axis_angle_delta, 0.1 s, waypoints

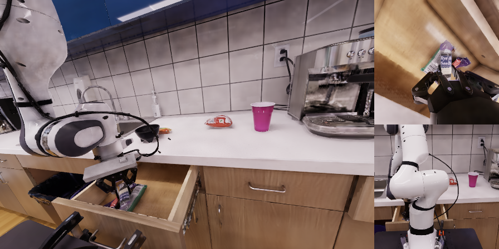R 372 91 -115, 0 0 -100, -70 72 0, 37. Camera 84 -306 245, 90 32 -30, 30 -95 -13

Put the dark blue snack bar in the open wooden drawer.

position: 0.0 -0.4 0.6; rotation: -0.12 0.04 0.99 1.7; gripper: 0.0
